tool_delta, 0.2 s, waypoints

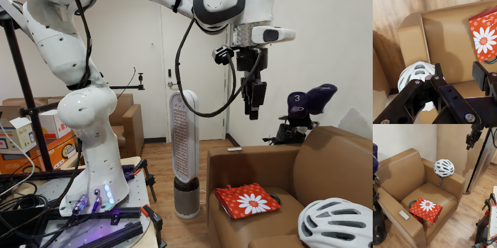R 175 129 482, 7 100 2, 5 -3 100, 44. Camera 523, -1 31 95, 100 3 0

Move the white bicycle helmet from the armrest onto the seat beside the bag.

R429473536497501503485
